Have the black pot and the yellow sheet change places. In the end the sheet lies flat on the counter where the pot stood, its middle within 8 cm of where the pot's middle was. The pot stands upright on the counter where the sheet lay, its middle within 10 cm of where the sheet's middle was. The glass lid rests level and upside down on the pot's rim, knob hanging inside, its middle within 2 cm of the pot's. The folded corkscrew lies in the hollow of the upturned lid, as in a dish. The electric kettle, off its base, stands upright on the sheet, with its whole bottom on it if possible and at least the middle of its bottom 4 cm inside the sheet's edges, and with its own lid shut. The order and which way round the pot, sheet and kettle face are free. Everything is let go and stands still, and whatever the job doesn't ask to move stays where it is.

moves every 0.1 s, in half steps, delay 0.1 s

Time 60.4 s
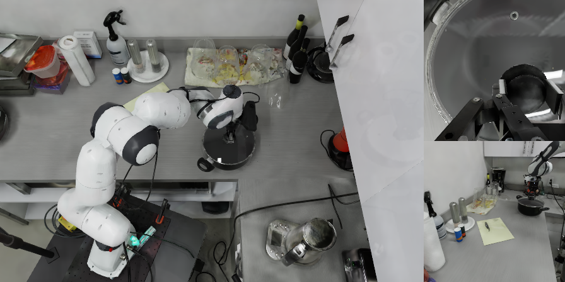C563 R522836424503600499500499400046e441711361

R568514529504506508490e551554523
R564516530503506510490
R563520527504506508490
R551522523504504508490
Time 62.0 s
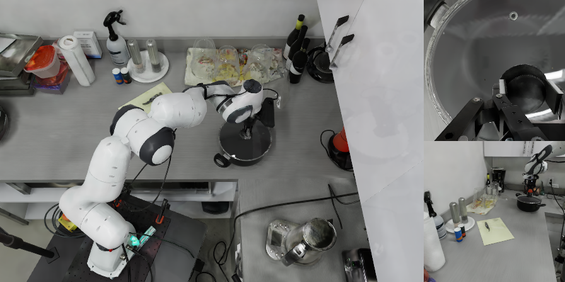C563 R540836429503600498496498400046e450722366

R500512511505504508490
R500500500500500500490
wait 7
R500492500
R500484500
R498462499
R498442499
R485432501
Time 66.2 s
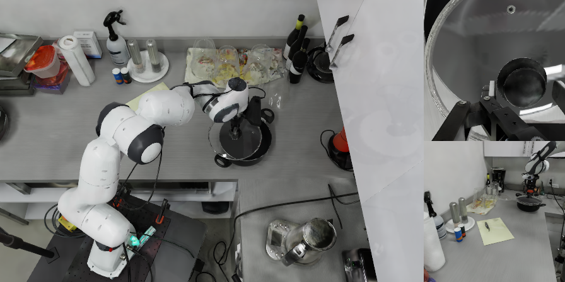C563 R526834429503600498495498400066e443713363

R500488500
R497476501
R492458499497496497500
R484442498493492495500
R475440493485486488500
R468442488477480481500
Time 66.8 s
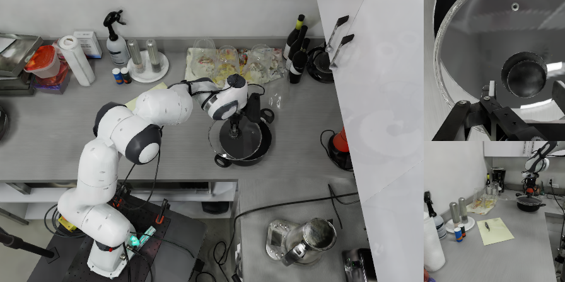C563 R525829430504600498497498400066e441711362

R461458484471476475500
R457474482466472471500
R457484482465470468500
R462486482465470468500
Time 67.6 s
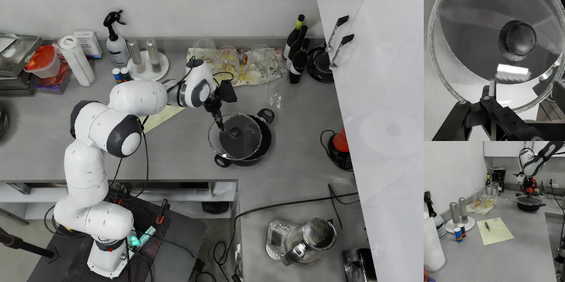C563 R511822430533591475521467408066e427706363

R470496489466468464500
R472500490466468464500
R473502492468468465500
R476504496468468465500
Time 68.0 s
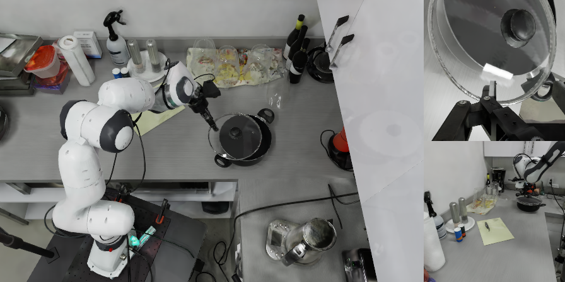C563 R504823428551580468529449419066e420705364

R479506499469468463500
R480508503467468462500
R481510506468468461500
R479512510468466461500
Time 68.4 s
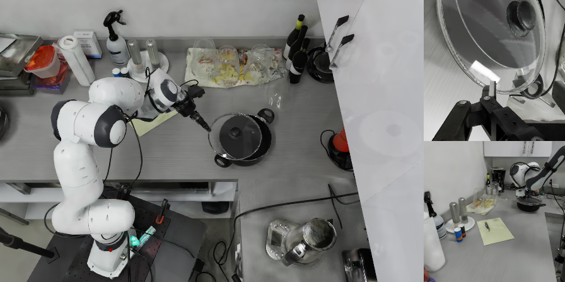C563 R497825427567566466533432434066e414706367

R483512513468466461500
R483510513468464461500
R488510515468464461500
R494512517470464459500
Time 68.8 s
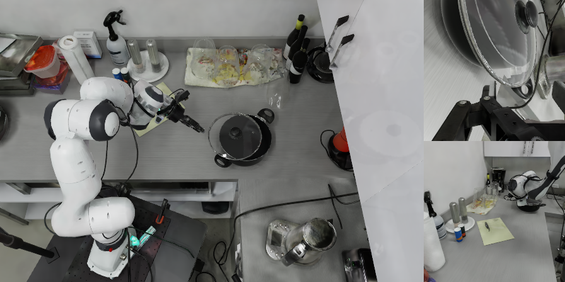C563 R491829426581549468531418452066e407710371

R504514518470464459500
R510518521469464461500e463558550
R515520523469464461500e464562551
R516522525469462461500
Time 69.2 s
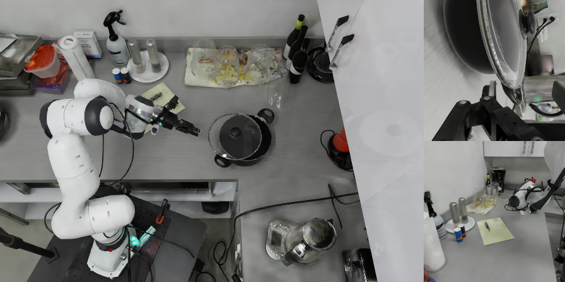C563 R488832425592531476524407471066e401715376

R516524527469462461500
R513526528472464464500
R511518529479470471500
R512514530485474476500
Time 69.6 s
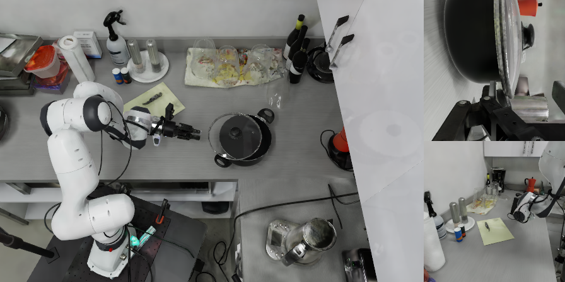C563 R489836425598514487513401489066e397723382

R514510531489478479500
R517508530490480481500
R517504530493482485500
R519506530495484485500
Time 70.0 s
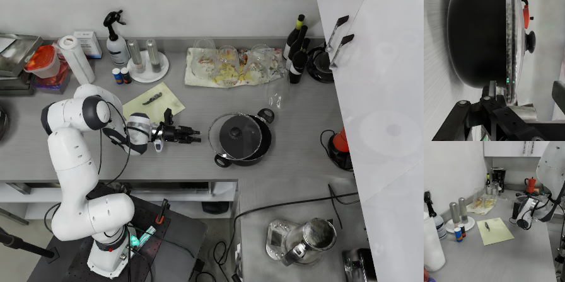C563 R490839425600507493507400497066e394728385

R518506532495484485500
R516504531498486489500
R514502533500488489500
R509498533501490492500
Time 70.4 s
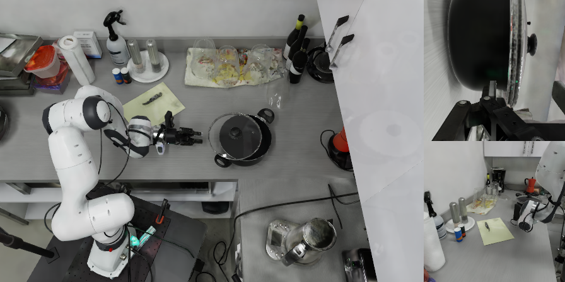C563 R491840425600504496504400500066e394730386

R509496535501490492500
R509496535501490492500
R509496535501490492500
R507498528500492494500
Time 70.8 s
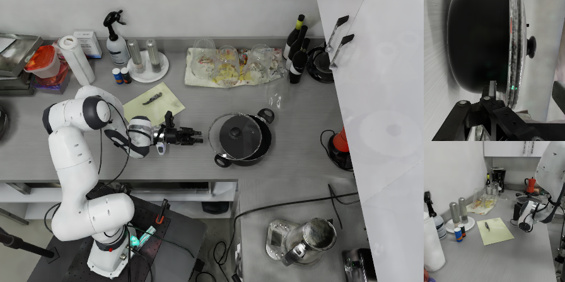C563 R492840426600503497503400500066e393731387

R504500518501494496500
R503502510
hold
hold
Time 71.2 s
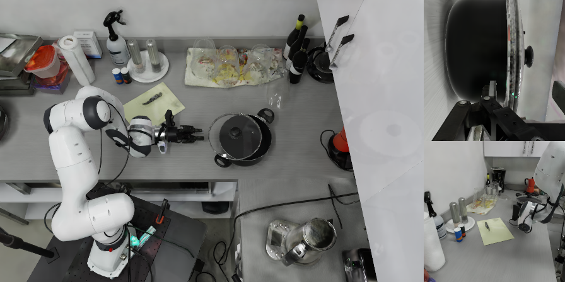C563 R493840429600500501500400500066e393733388

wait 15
R505498498
R512500496
R527500495
R540502495
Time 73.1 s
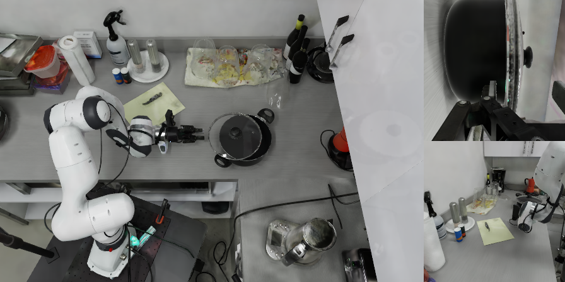C563 R493839429600500501500400499066e393733388

R551506495
R555510495
R555514496
R549516499
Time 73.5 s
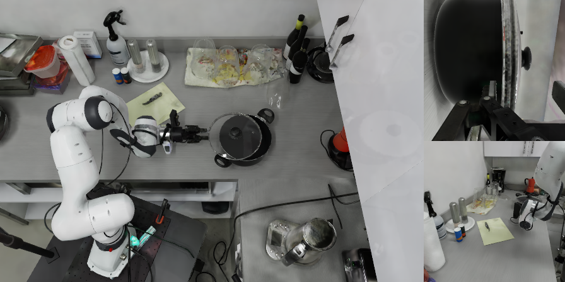C563 R499838428600499501499400500066e395733388

R542516502
R528518506
R524518509
R524518511
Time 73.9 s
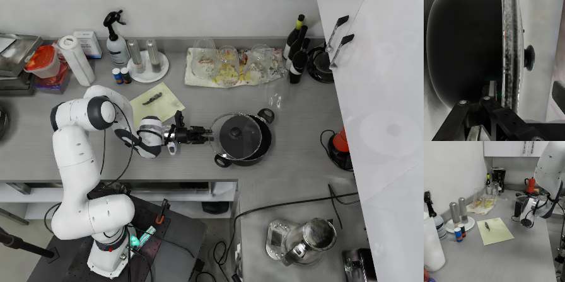C563 R504837427600500500500400500066e398733388

R524518511
R522518510
R517520511
R515518512499500502460
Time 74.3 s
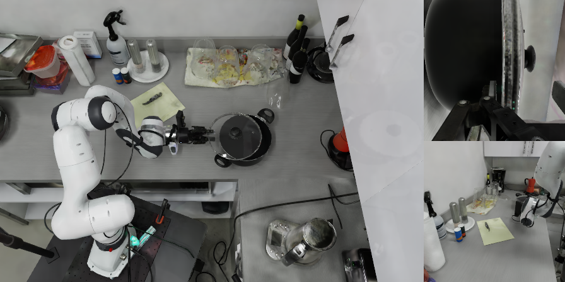C563 R506837427600500500500400500066e398733388

R512516513499500502460
R511512510498500499460
R508506507498500499460
R505504504498500499460
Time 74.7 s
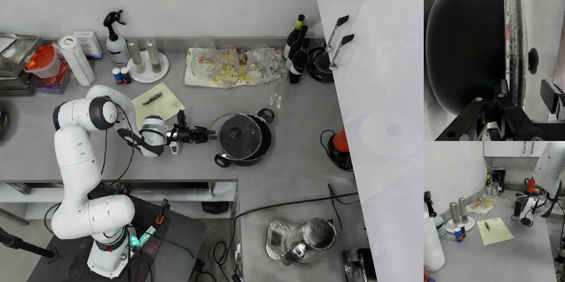C563 R507838428600501500501400499037e399734389

R505500504498500499469
R505498504498500499479
R501498503497500501480
R499502504497500501480
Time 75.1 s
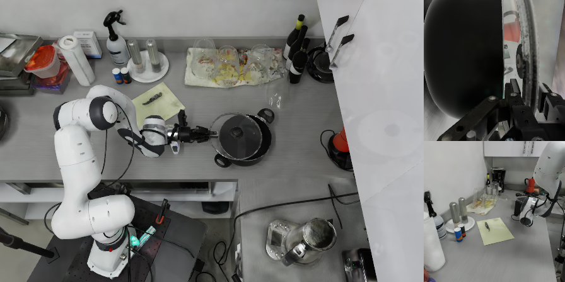C563 R508837428600500500500400499021e399734389

R497504503
R495506502
R495506502
R495506502
R495506502
R495506502
R495506502
R495498502
R495488502
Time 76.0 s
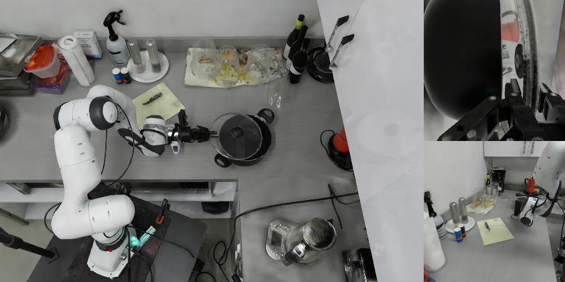C563 R508837428600499500499400499020e399734389

R495466502
R495446502
R496412501498498510490
R492386497498498516483
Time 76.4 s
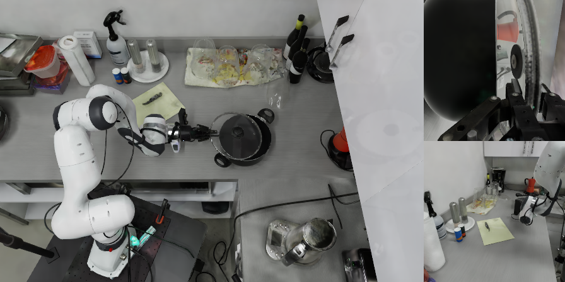C563 R508834429600500500500400500018e400731387

R489360494501498528484
R490338488502500537485
R492362482503500527485
R495356473504502531490
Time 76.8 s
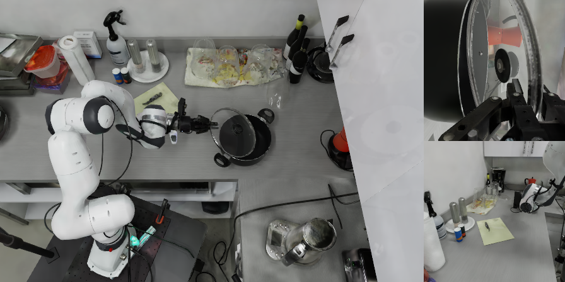C563 R508821432599513501513401501017e403716377

R495358468504502536490
R496360471507506541490
R496360471511510545490
R497380467517514547490
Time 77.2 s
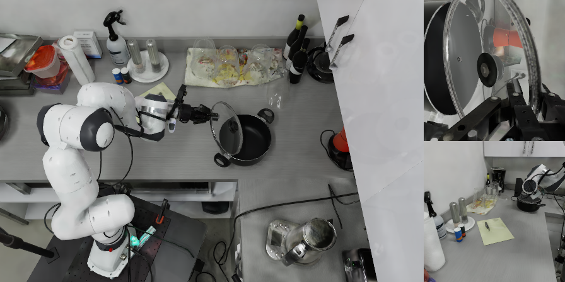C563 R507804432595531502531405500018e409700358

R497400467521516548490
R497420467523518549490
R498430470523520547490
R500436477524520545490
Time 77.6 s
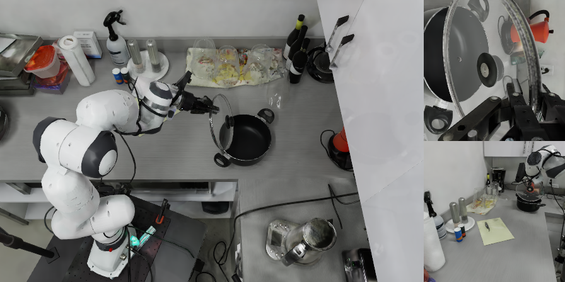C563 R507791431585552500552415489018e416692340

R502436484524522545490
R504442489525526541490
R507448492526530539490
R506458494525532537490
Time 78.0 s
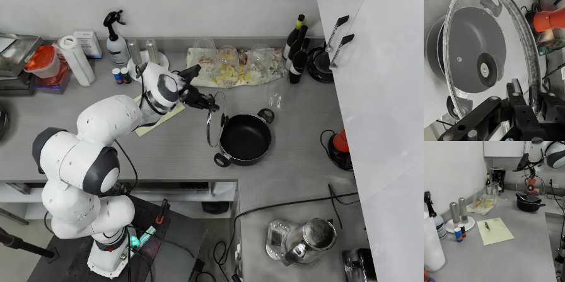C563 R506785429572570499567431475018e419690330

R506466494525536537490
R506470494523538536490
R506472494524540534490
R506472494522540533490
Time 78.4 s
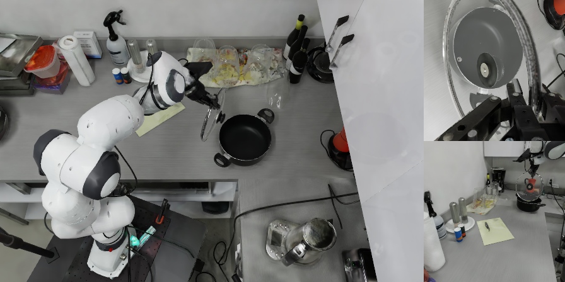C563 R506782429557582499573448456018e420690329

R506472496521540535490
R506474496518538532490
R507476498517536530490
R506480500513530524490
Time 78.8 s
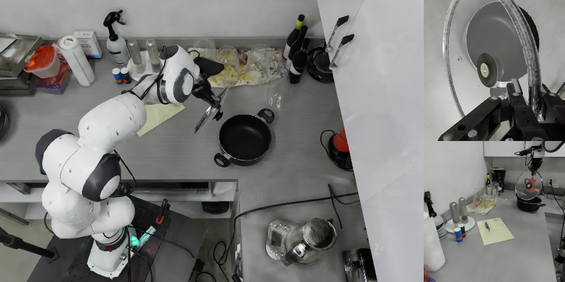C563 R506780428543590500572466439018e421690328

R504482501508524518490
R501486503515544512490
R501488503523568508490
R501488503534600506490
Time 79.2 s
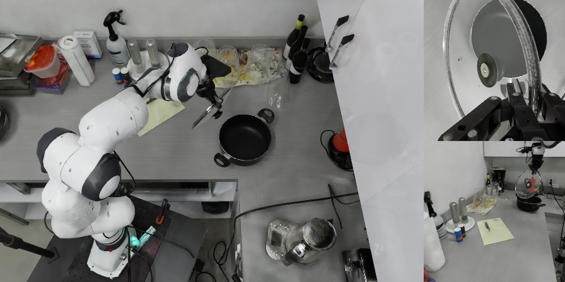C563 R507779428536593502565476428018e421690329

R499488502543622505490
R499488504547634504490
R499488504549640505490
R499486504552644504490
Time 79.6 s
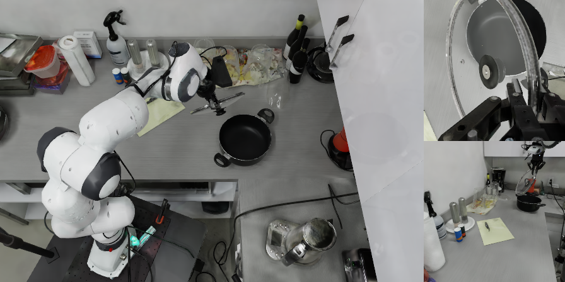C563 R507779427536593501517495402018e421691329

R501486504552644504490
R501486504552646504490
R499488504552646504490
R500486506552644502490
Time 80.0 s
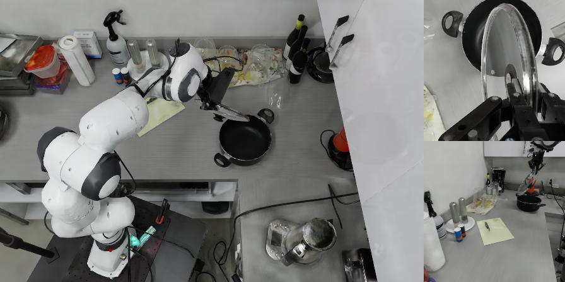C563 R507779427535594501451519415017e421691329

R500486506552644502490
R501486504548632503490
R501486503544620503490
R503492503530584498490
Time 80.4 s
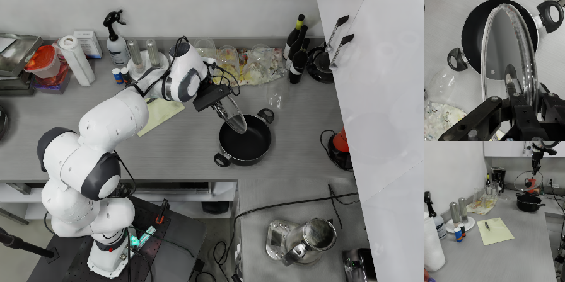C563 R506779428535594501411534469017e421691329

R501498503517552494490
R504514501509528482490
R506528500506518472490
R508546501505512462490
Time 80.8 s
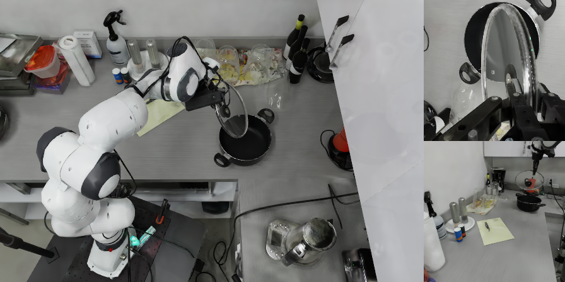C563 R506780428539592500408539495017e421691330

R507558498506510455490
R507564498507508451490
R509566499508508450490
R511568500508506450490
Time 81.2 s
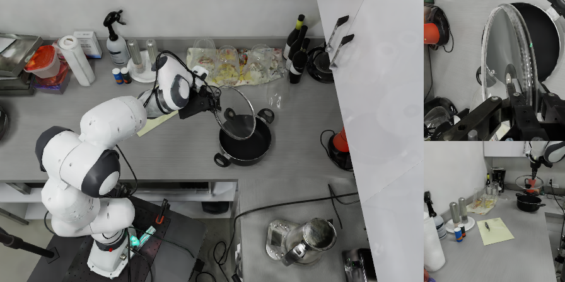C563 R507790428559581499420559496017e420691331

R513566500508506450490
R515568501508506448490
R516568504508508448490
R518568504507508445490
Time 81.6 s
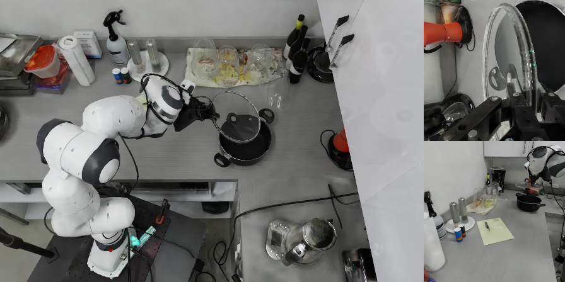C563 R506802427577564501436577496017e418693340

R519564505506508443490
R523562508506508443490
R524556511506508447490
R526540511508506454490
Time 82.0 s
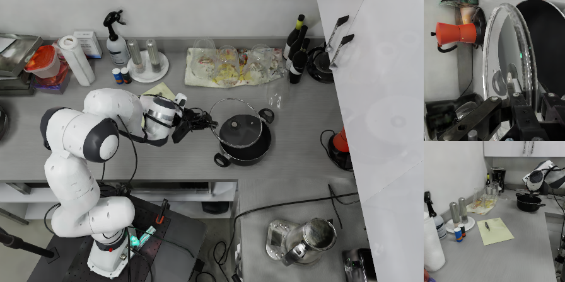C563 R505817426588547501453588496017e414698355

R528524517508506460490e476558585
R530510517508504467490e482548566
R530500517508504471490
R532494512509504476490
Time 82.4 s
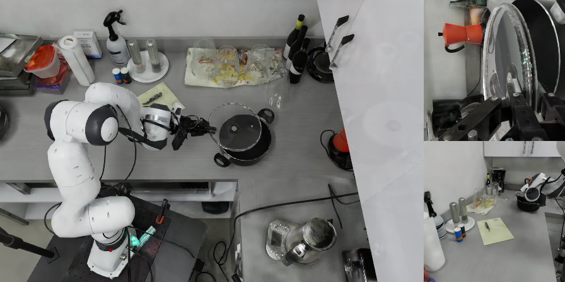C563 R505828427593537501463593495017e410707367

R533488508508506477490
R532480505509506480490
R532478505509506480490
R530476505509506480490
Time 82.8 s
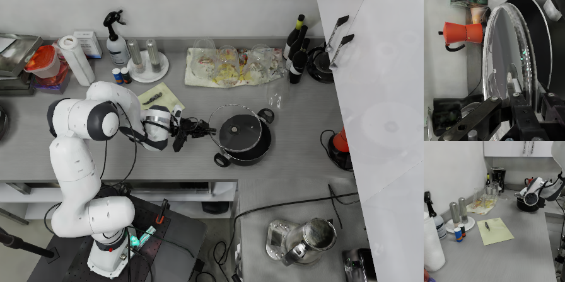C563 R505832428594534501466594496017e408711372

R528478504509504480490
R528480504509504480490
R526476503509504482490
R526470503507504481490
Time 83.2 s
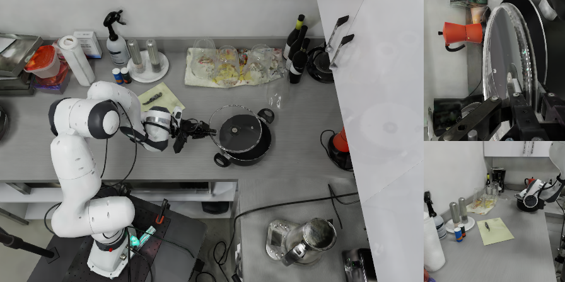C563 R505834428594533501467594496017e408713374

R528466504508504484490
R528462504508506484490
R528460504508506484490
R526460503508506484490
